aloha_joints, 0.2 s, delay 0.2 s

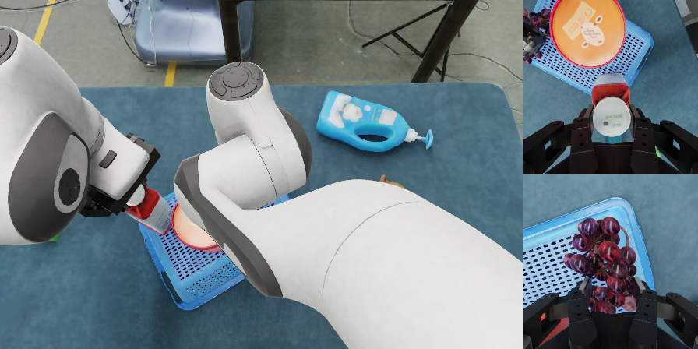R joints 14 18 11 -116 -4 134 -31, 545 -4 155, 1 0 -100, 22 -97 0, 46. L joints 33 -19 -39 -132 -13 117 76, 465 183 303, 1 0 -100, -87 49 -1, 37. Camera 267 -50 843, 38 3 -92, 0 -100 -3
[0.584, -0.325, -0.679, -2.299, -0.224, 2.036, 1.335, 0.43, 0.244, 0.308, 0.185, -2.026, -0.076, 2.333, -0.536, 0.54]

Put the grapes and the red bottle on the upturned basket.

[0.604, -0.268, -0.715, -2.313, -0.203, 2.100, 1.313, 0.00, 0.253, 0.374, 0.176, -2.003, -0.089, 2.372, -0.530, 0.07]
